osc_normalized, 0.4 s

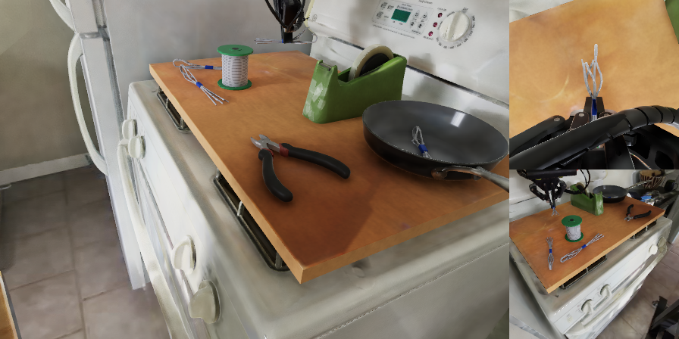R 749 193 159, 17 -8 -98, -51 -86 -1, 8. Camera 175 -368 336, 55 62 -56, 77 -64 5

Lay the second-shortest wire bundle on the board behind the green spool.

[0.077, 0.015, -0.244, -0.007, -0.005, 0.241, 1.00]
